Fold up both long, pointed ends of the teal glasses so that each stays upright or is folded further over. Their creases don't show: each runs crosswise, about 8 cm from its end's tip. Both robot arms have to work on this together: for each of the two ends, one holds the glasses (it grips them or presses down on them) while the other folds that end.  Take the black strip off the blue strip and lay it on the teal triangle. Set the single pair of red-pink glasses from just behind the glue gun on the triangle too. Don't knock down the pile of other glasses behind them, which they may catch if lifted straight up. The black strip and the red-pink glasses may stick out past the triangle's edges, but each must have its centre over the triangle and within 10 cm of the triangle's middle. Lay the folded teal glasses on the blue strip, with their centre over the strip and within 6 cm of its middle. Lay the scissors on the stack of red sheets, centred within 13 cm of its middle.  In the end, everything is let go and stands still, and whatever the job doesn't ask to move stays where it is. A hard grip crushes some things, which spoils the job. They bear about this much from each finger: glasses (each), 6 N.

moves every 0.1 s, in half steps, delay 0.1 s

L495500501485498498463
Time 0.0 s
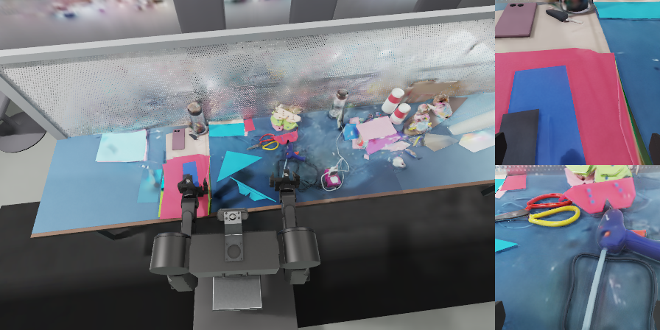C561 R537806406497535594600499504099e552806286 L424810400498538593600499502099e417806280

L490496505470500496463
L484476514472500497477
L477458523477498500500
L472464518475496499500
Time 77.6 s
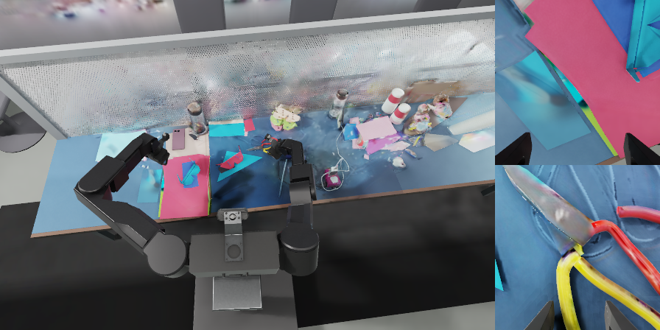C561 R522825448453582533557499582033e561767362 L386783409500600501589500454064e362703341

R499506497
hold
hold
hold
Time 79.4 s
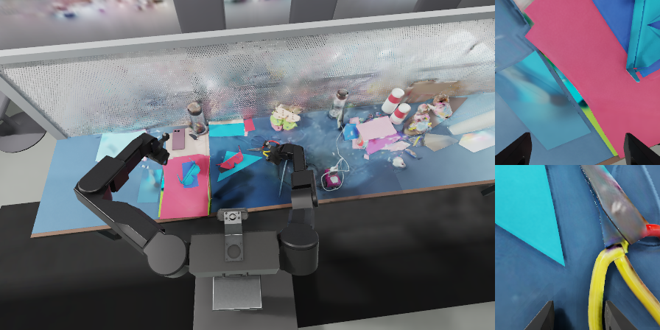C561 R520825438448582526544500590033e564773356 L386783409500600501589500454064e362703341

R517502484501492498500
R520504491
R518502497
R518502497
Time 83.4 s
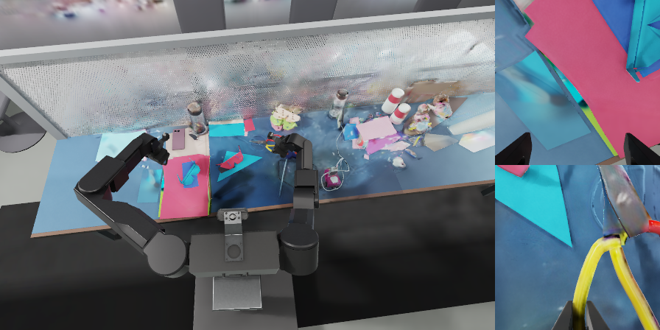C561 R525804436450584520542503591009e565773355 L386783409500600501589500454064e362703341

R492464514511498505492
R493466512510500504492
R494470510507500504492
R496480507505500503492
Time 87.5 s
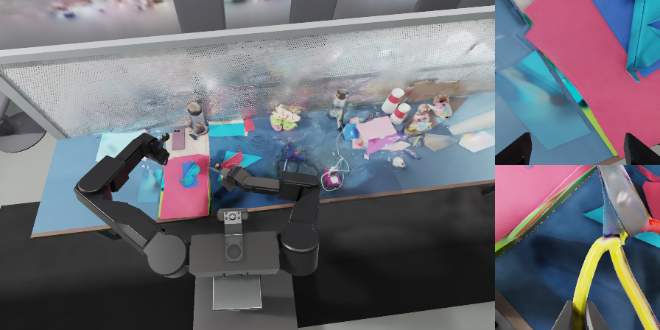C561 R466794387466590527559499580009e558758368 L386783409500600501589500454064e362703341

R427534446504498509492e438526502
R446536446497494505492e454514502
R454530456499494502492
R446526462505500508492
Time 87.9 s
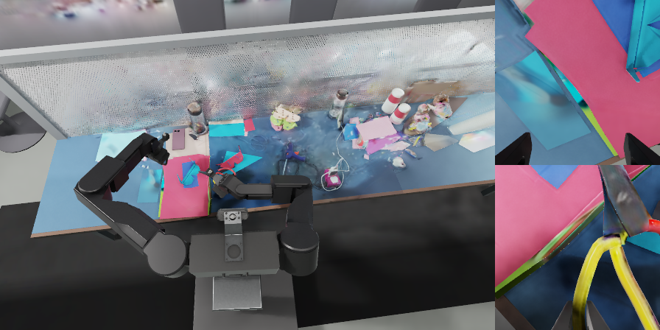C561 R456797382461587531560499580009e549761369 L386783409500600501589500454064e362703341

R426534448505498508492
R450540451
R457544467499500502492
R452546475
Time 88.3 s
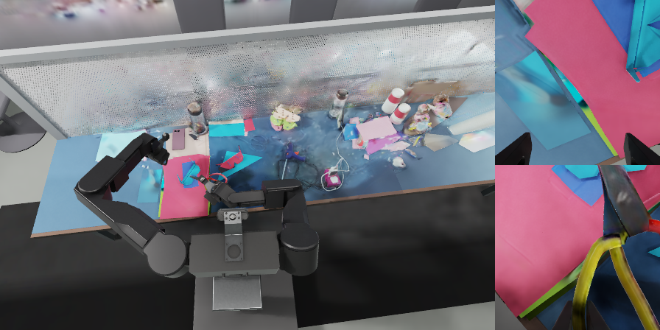C561 R445799375455583534560499580009e540766367 L386783409500600501589500454064e362703341

R446556462497500501492
R442560460
R451566473
R460564480
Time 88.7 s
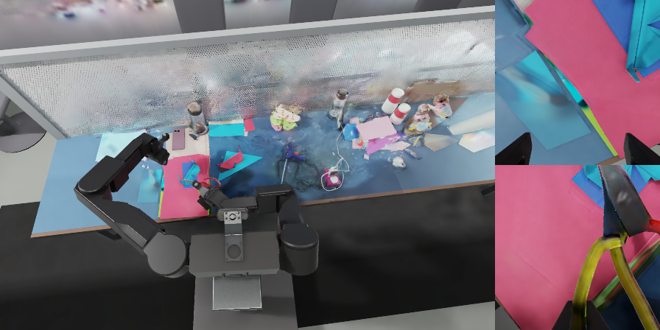C561 R436806372453581535561501580009e532771364 L386783409500600501589500454064e362703341

R464556478
R471550482
R474546482
R478542482
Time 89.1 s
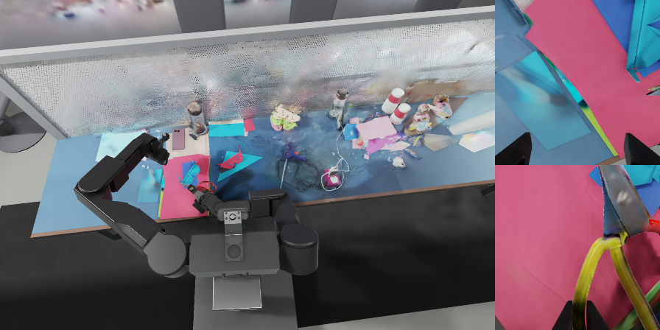C561 R430814370453581535561500579009e526774361 L386783409500600501589500454064e362703341

R480534483
R484530483
R489524484
R492526483
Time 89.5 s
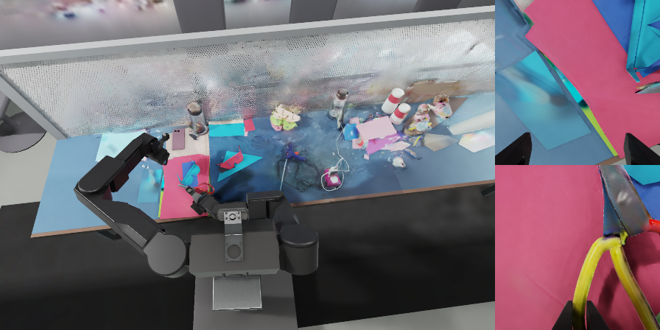C561 R427817370454581536561500579009e524776359 L386783409500600501589500454064e362703341

R492528483
R494532482
R493532481
R494526482
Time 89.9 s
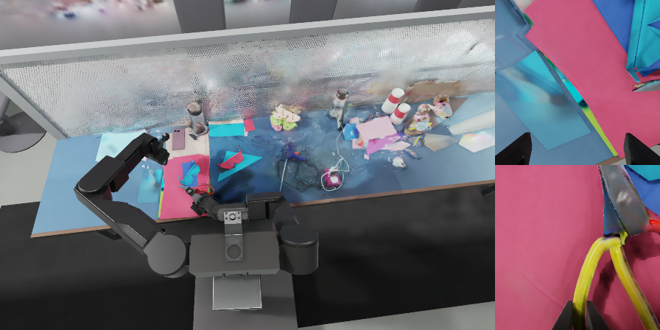C561 R427820370454581536561500579009e523777358 L386783409500600501589500454064e362703341

R494522482
R493516484
R493516484
R493514484e492514486
R494514482
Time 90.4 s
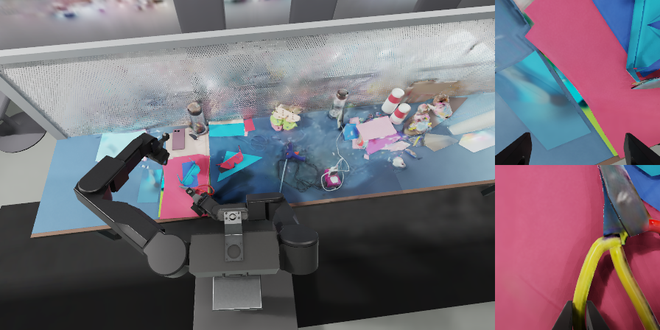C561 R427821369454582535560499580009e523778357 L386783409500600501589500454064e362703341

R496510488
hold
hold
hold
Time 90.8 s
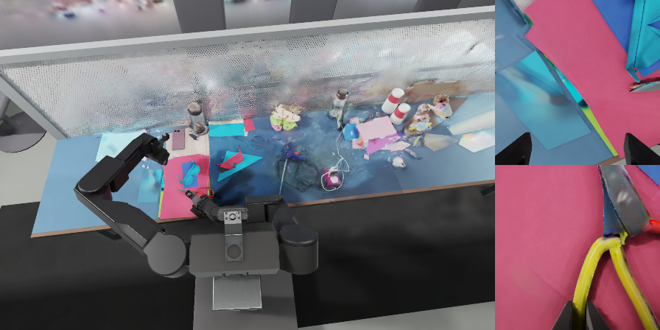C561 R426823367455582534560500580009e523779356 L386783409500600501589500454064e362703341

hold
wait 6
R500500500500500500516
R500500500500500500516
R500500500500500500514
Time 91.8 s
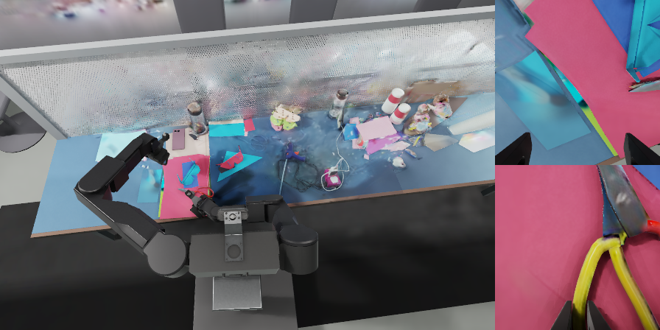C561 R426822368454582534560500580016e522779356 L386783409500600501589500454064e362703341

hold
hold
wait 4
R503496499
R504488498
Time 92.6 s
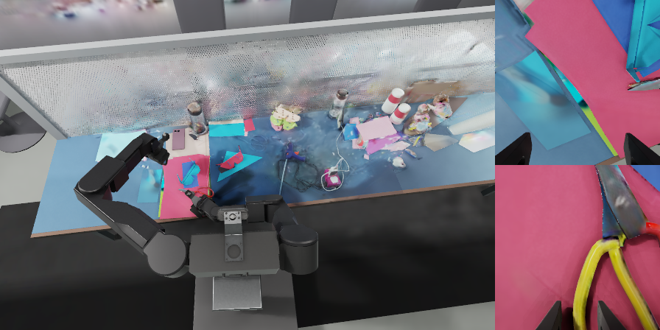C561 R426822367455582534560500580023e522779356 L386783409500600501589500454064e362703341

R503480499
R503476499
R526450504
R546426509
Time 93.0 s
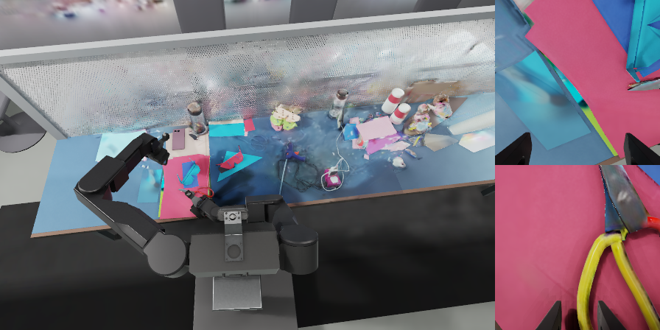C561 R427820366456583533561501579023e523778357 L386783409500600501589500454064e362703341

R558412512505498503500
R560414513505500503500
R555414506504498505500
R553414505504496505500
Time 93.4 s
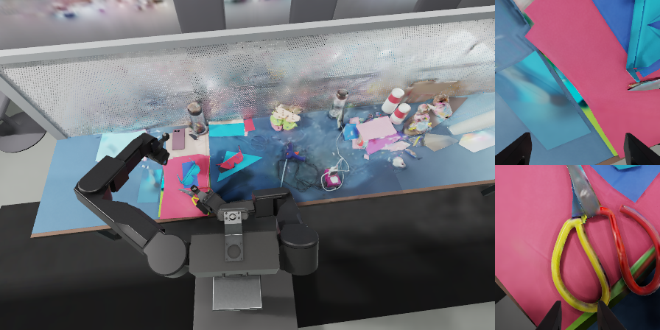C561 R438805367456583533561500579023e532772363 L386783409500600501589500454064e362703341

R536444506504498505500
R515472507
R504492498
R504496500
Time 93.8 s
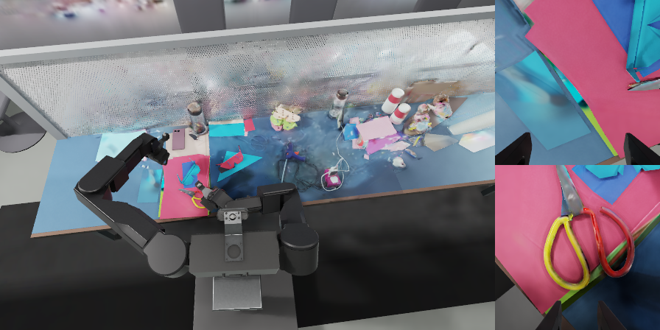C561 R442798368455582534560500580023e536769365 L386783409500600501589500454064e362703341

R504496500
R504496500
R504498500
R503498502
hold
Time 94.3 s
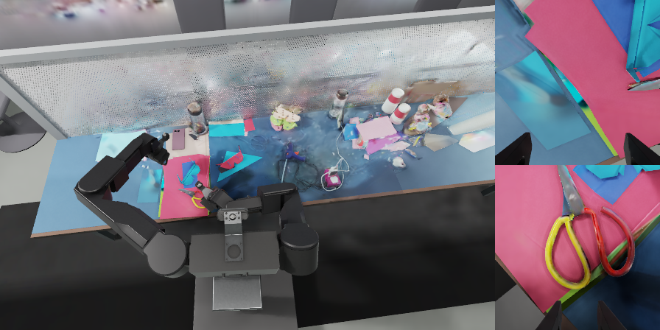C561 R443798367454582534560500580023e536769365 L386783409500600501589500454064e362703341

hold
hold
hold
hold
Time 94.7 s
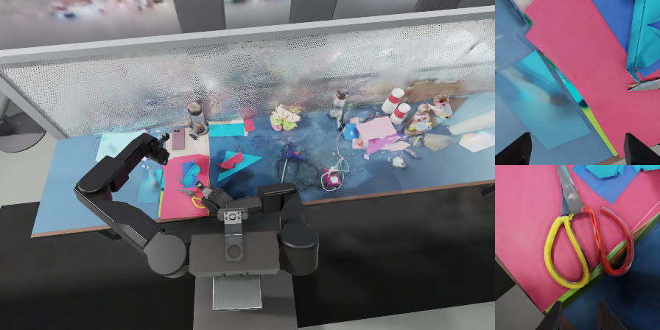C561 R443798367454582534560500580023e537769365 L386783409500600501589500454064e362703341

hold
hold
hold
hold
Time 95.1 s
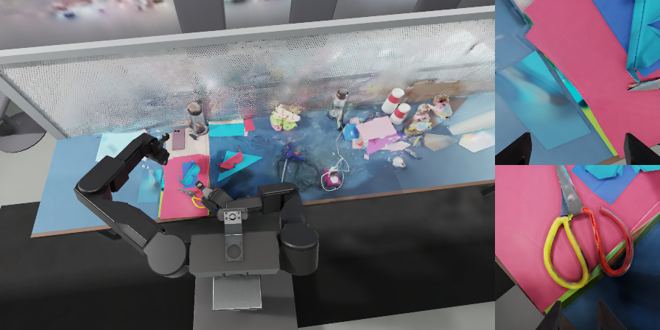C561 R443798368454582534560500580023e537769365 L386783409500600501589500454064e362703341

hold
hold
hold
hold
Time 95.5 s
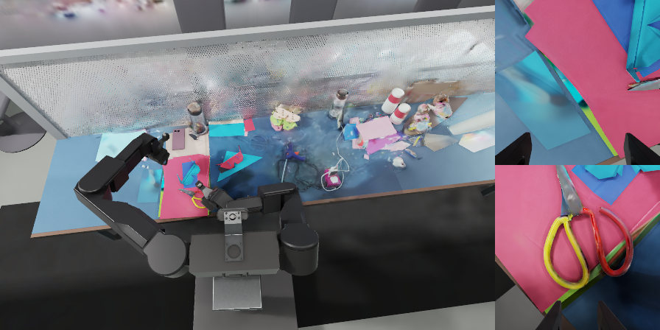C561 R443798368454582534560500580023e537769365 L386783409500600501589500454064e362703341

done
